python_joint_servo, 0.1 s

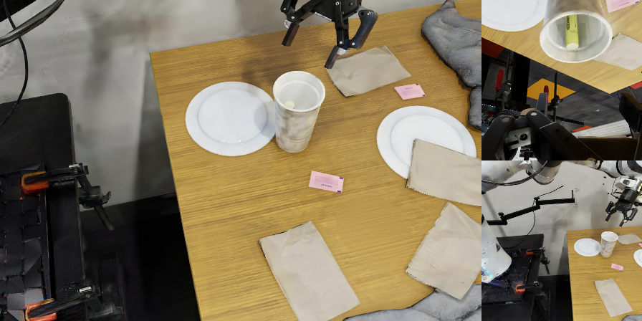R joints 34 70 -34 -43 15 70 151, 601 150 231, -51 -39 -77, 61 -79 0, 76. Camera 352 -379 814, 14 52 -84, 97 -26 0
arm.servo_j([0.590, 1.221, -0.600, -0.754, 0.263, 1.222, 2.630])
arm.gripper.move(0.076)

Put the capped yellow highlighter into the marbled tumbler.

arm.servo_j([0.597, 1.220, -0.607, -0.761, 0.263, 1.206, 2.625])
arm.gripper.move(0.087)
